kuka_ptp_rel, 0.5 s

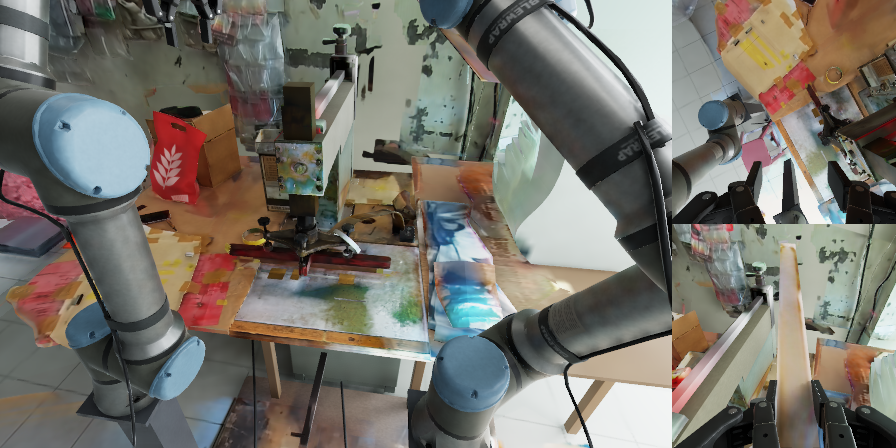R joints -51 -64 -85 -65 68 14, 469 -268 688, 85 20 -49, 23 -97 0, 35. L joints -104 -92 -24 -154 96 -76, 253 179 668, 5 11 -99, 89 -47 -1, 64. Camera -392 -178 740, 82 13 -55, 15 -99 0

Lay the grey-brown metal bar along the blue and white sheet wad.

R: PTP_REL {A1 -0.86, A2 0.19, A3 -0.04, A4 0.05, A5 -0.29, A6 -0.11}
R: GRIP(0.3)
